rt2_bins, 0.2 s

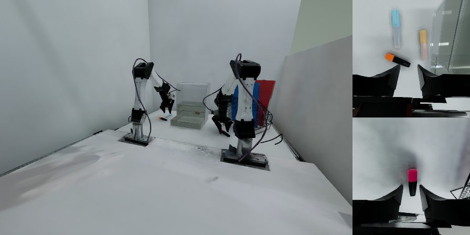R 271 -198 24, 25 1 -97, 58 -81 14, 47. L 416 288 80, 55 -4 -83, -5 -100 2, 50. Camera -700 -224 399, 89 34 -29, 36 -93 0

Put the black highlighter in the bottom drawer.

0 128 128 128 128 128 128 120 143 135 126 128 133 130 114
